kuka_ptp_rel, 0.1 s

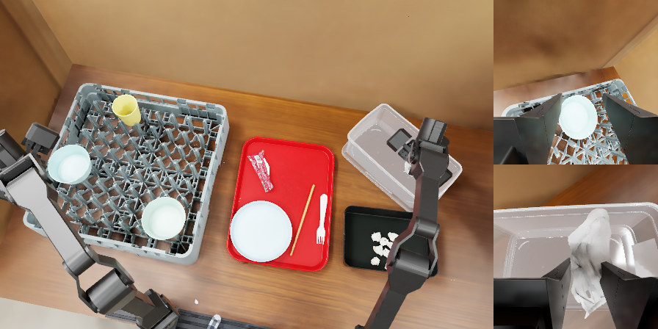R joints -9 136 122 -46 11 26, 567 -374 123, 46 -27 -85, -60 -80 -7, 24. L joints 52 98 97 -39 -1 -25, 296 632 304, 46 61 -65, 89 -33 32, 50. Camera 22 31 1158, 38 7 -92, 19 -98 0

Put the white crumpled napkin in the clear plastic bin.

R: PTP_REL {A1 -0.10, A2 0.34, A3 -0.01, A4 -0.09, A5 -0.10, A6 -0.05}
R: GRIP(4.2)
L: GRIP(50.1)
